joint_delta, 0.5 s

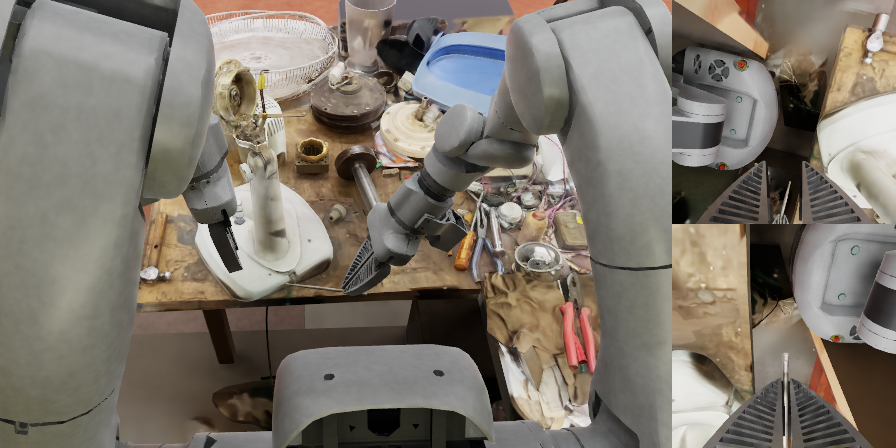R joints 93 13 175 -113 -64 -35 -42, 414 -22 78, -10 48 -87, -99 -8 6, 4. L joints -121 -20 -175 -119 61 6 60, 385 156 212, -3 -13 -99, 97 23 -6, 30. Camera -121 36 868, 65 -4 -76, -4 -100 1

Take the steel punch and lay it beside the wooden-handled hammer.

R480553502531586414430496 L500500500500500500500501
